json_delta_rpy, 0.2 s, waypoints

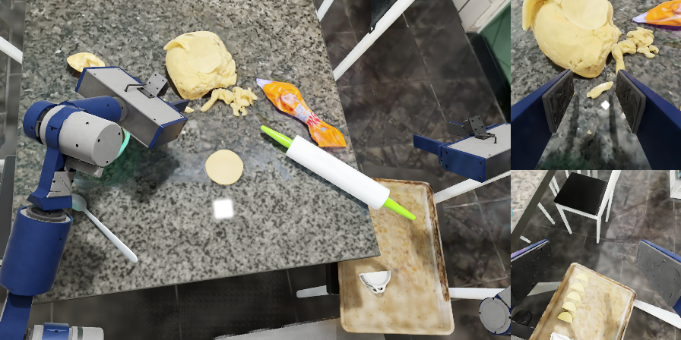R 561 -291 62, 63 16 -76, 25 -97 0, 84. L 685 240 64, 53 -47 -71, -70 -71 -5, 43. Camera 290 222 695, 34 -18 -92, -15 -98 13

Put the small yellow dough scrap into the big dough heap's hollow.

{"right": {"position": {"x": 1.1, "y": -0.9, "z": 1.7}, "rotation": {"roll": -0.1, "pitch": -0.2, "yaw": -0.2}, "grip": 0.97}, "left": {"position": {"x": 0.5, "y": 0.5, "z": -1.9}, "rotation": {"roll": -0.5, "pitch": 0.5, "yaw": -2.5}, "grip": 0.51}}
